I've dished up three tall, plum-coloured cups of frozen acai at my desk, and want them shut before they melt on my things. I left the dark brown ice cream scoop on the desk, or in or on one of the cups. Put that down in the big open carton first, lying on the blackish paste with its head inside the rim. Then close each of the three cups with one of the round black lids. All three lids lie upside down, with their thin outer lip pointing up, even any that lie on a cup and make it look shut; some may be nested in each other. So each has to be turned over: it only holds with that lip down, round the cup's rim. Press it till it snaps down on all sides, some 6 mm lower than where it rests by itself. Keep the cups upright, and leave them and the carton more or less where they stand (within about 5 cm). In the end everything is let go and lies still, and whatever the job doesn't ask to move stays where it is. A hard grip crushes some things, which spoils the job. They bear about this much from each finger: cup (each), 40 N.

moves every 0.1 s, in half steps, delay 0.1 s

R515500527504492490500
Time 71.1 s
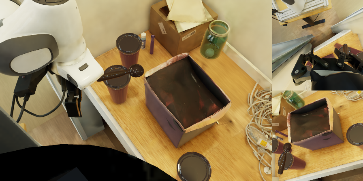C560 R460663336497599490498510599088e366566277

R531500553509484480500
R533500558509480478500
R537502564509476474500
R543502568509474470500
R539504556509476474500
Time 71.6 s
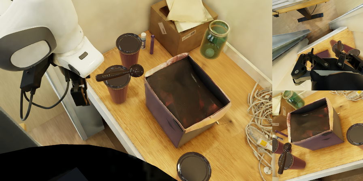C560 R465662346510599496491505599088e367565278

R537506558509476474500
R539506556509476474500
R537506554507478474500
R526506535503484480500
R521506529503484484500
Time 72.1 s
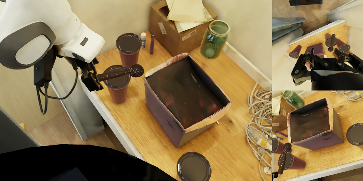C560 R473661359526596505478500598088e369565279

R519504525503486484500
R519504525503486484500
R517504521503488486500
R515504517501490488500
R513504513502490490500
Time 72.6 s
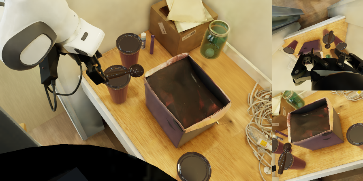C560 R476661364533594510472499596088e371565281

R513504513502492490500
R513504513502492490500
R513504511502492490500
R510504505500494492500
R508506498500496494500
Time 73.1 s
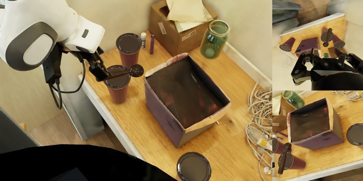C560 R478661368536592514468499595088e373565281

R506504496498496494500
R506504494
R504504494
R504504492
R504504492
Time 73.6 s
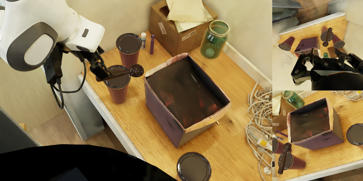C560 R478662369537592514466499594088e373565282

R502500494
R502498496
R500496498
R500496498
R498496498
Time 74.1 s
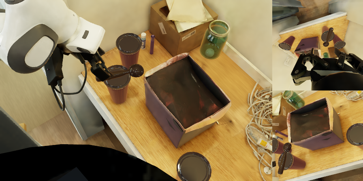C560 R479662368538591514466500594088e373565282

R498496498
R498496498
R498498498
R498498496
hold
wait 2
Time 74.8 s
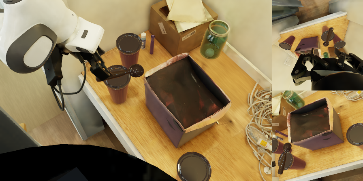C560 R478662368539591514466500594088e373565282

hold
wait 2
R499526516498504508460
R498552532497506516460
R496576546495508522464
R500568546495508520473
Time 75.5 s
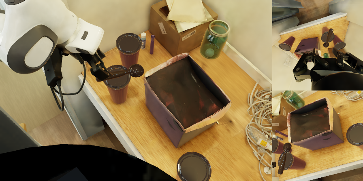C560 R477665368537592513466501594070e374565283

R505572556495510522483
R507574560495510524492
R505582566493512528500
R507566558495510524500
R511570556495510520500
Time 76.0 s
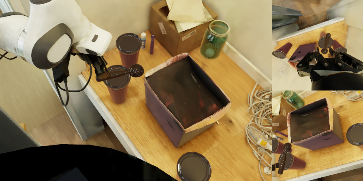C560 R476678375527596508469501595048e388565288

R512568549497510518500
R510564544497510516500
R510560536497508512500
R511554527496506510500
R511546523498506506500
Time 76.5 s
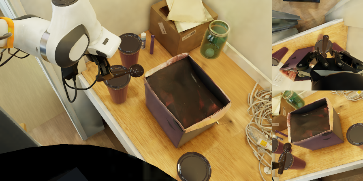C560 R477688380519598506472500596048e402568292

R509534520498506504500
R509530518500506504500
R511528517
R511528517
R513530517
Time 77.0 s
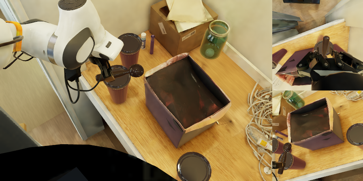C560 R477693381517598504472501596048e407570294

R513532519
R511530519
R509526520
R509520520
R509514520
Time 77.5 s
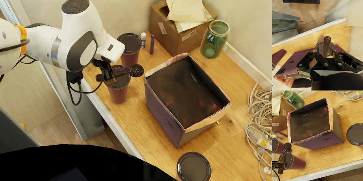C560 R477696381517598504472501596048e410571294

R509512520
R507512518
R507512518
R505512516
R505510512
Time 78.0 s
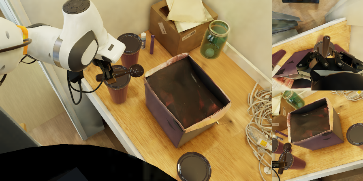C560 R478697382517598504473500596048e411571295

R504506506
hold
hold
R498496498
R498496498
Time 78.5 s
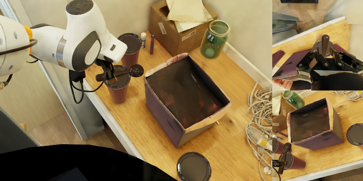C560 R479698383516599505474500597048e413572296

R498496498
R498496496
R498496496
R498498496
R498496496
R498498496
R498498496
R498498496
R498498496
R498498496
R498500496
R498500496
R496502496
R498500496
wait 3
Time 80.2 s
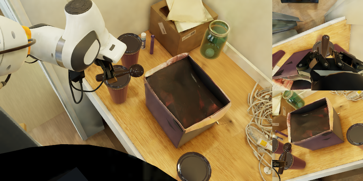C560 R478698383517598505474500597048e412572296

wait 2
R500500500500500500460
R500502500500500500460
R500500500500500500460
R500500500500500500465
R500500500500500500474
